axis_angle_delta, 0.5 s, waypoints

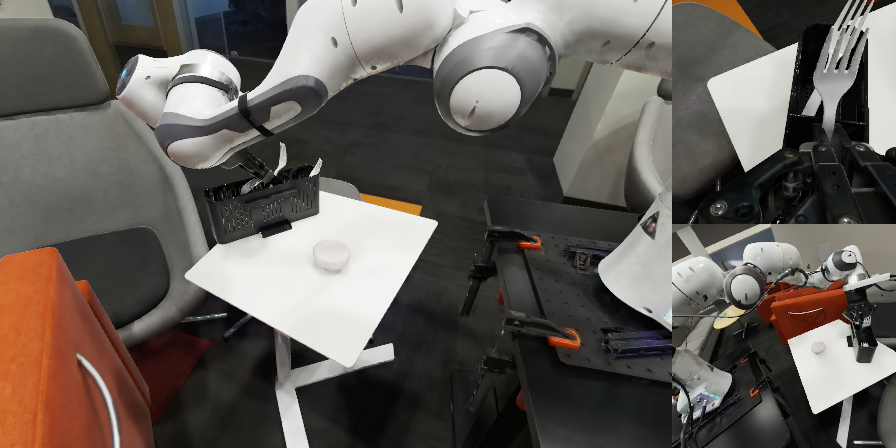R 674 -202 116, -42 -52 -74, -78 63 -1, 9. Camera 409 478 536, 13 -79 -60, -98 -19 3

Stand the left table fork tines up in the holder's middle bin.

position: -0.1 -0.1 0.1; rotation: 0.78 -0.33 -0.52 0.4; gripper: 2.5
